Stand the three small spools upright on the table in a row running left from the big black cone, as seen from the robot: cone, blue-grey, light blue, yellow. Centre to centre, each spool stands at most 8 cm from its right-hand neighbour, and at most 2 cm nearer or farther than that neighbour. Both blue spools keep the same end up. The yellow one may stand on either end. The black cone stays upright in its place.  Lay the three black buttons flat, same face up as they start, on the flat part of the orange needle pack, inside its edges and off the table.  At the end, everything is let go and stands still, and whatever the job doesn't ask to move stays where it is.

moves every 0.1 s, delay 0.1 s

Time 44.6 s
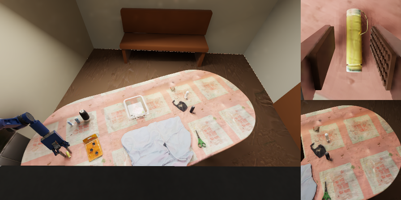C552 R626562323500563578600500501075 L359733308533588466429500430030 E500552

hold
hold
hold
L499500500500500500495
L500500499500500500495
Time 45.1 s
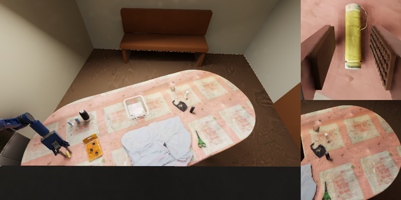C552 R626562323500563578600500501075 L359733308533588466429500430028 E500552

L501500500500500500492
L499500500500500500492
L499501500500500500492
L500500500500500500492
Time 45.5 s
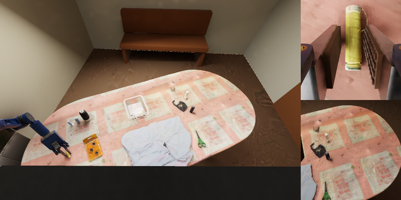C552 R626562323500563578600500501075 L359733308533588466429500430017 E500552

L501500500500500500493
L500500500500500500494
L499500500500500500494
L500500500500500500495
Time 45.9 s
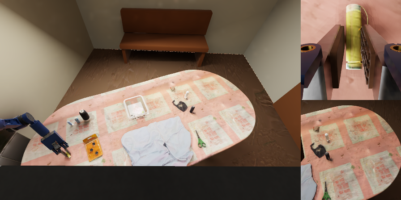C552 R626562323500563578600500501075 L360733308534588466429500430013 E500552

L500500500500500500506
L499493501501501501500
L498486503502502502500
L493477508506504504500
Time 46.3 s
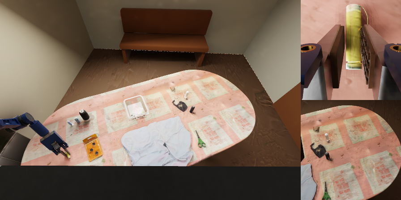C552 R626562323500563578600500501075 L359730307532589467428500431013 E500552

L491471513509506506500
L486479517513508508500
L484490522517510508500
L484496523519510507500
